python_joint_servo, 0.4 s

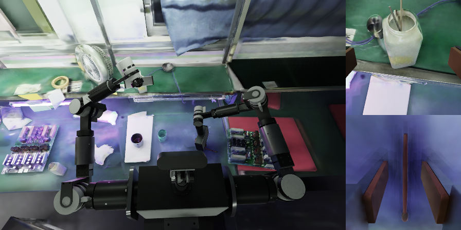R joints 9 97 -30 -82 109 75 14, 359 -194 19, -10 -24 -97, 92 -38 0, 27. L joints -22 88 -24 -75 122 -110 111, 593 196 439, 70 10 -70, 14 -99 0, 74. Camera -179 34 1245, 55 -1 -83, -4 -100 -1
right.servo_j([0.162, 1.689, -0.524, -1.435, 1.902, 1.316, 0.236])
right.gripper.move(0.027)
left.servo_j([-0.383, 1.543, -0.427, -1.303, 2.130, -1.919, 1.938])
left.gripper.move(0.074)

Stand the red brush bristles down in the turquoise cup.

right.servo_j([0.156, 1.691, -0.527, -1.433, 1.899, 1.313, 0.237])
right.gripper.move(0.026)
